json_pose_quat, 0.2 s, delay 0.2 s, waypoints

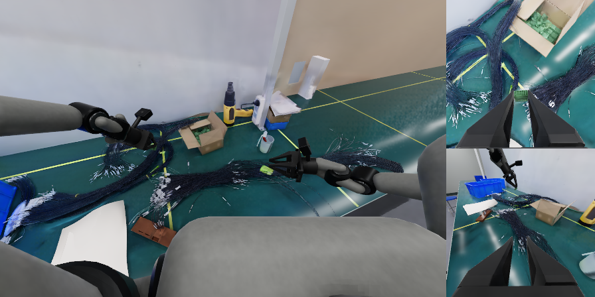R 381 -120 186, 26 94 -22, 96 -26 0, 25. L 476 348 191, 50 -18 -85, -33 -94 0, 24. Base. Camera 63 58 592, 69 0 -72, 0 -100 0
{"right": {"position": [0.381, -0.120, 0.186], "rotation": [0.378, -0.619, -0.475, -0.498], "gripper": 0.025}, "left": {"position": [0.476, 0.348, 0.191], "rotation": [0.048, 0.947, -0.163, 0.272], "gripper": 0.024}, "base": [0.000, 0.000, 0.000]}

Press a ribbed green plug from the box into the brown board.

{"right": {"position": [0.382, -0.120, 0.185], "rotation": [0.375, -0.622, -0.475, -0.497], "gripper": 0.026}, "left": {"rotation": [0.048, 0.947, -0.162, 0.273], "gripper": 0.000}, "base": [-0.019, 0.009, 0.014]}
